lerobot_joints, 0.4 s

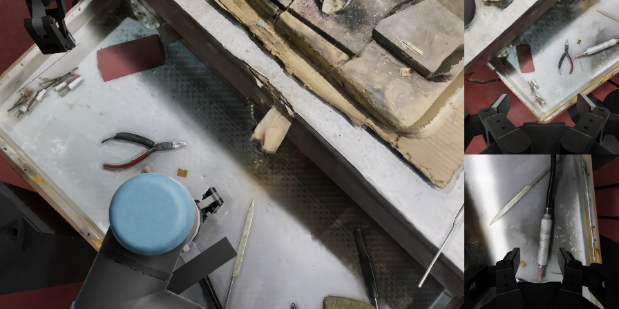R joints -161 -108 144 -127 -90 123, 230 -10 157, 1 0 -100, -97 24 -1, 48. L joints -203 -117 116 -88 -89 17, 325 240 368, 0 1 -100, -65 -76 -1, 85. Camera 246 -93 950, 14 12 -98, 67 -74 0
{"right_j1.pos": -161.4, "right_j2.pos": -107.8, "right_j3.pos": 144.2, "right_j4.pos": -126.9, "right_j5.pos": -90.0, "right_j6.pos": 122.9, "right_grip.pos": 57, "left_j1.pos": -203.2, "left_j2.pos": -117.4, "left_j3.pos": 116.3, "left_j4.pos": -88.5, "left_j5.pos": -89.4, "left_j6.pos": 17.4, "left_grip.pos": 100}

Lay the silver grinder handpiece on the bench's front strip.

{"right_j1.pos": -157.5, "right_j2.pos": -91.0, "right_j3.pos": 150.4, "right_j4.pos": -149.5, "right_j5.pos": -90.0, "right_j6.pos": 131.8, "right_grip.pos": 56, "left_j1.pos": -203.2, "left_j2.pos": -117.4, "left_j3.pos": 116.3, "left_j4.pos": -88.5, "left_j5.pos": -89.4, "left_j6.pos": 17.4, "left_grip.pos": 100}
